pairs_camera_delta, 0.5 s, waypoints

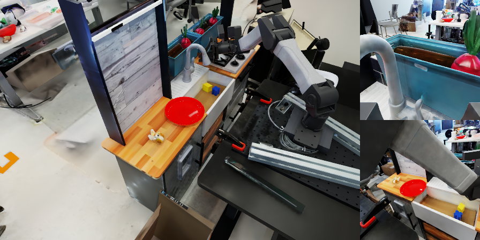R 107 -316 1203, -98 9 15, 4 -73 69, 35. Camera 880, 0 -68 -74

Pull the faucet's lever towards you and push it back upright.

position x=-40 y=+9 z=+8 rotation rx=-0.6 ry=+1.1 rz=-0.1
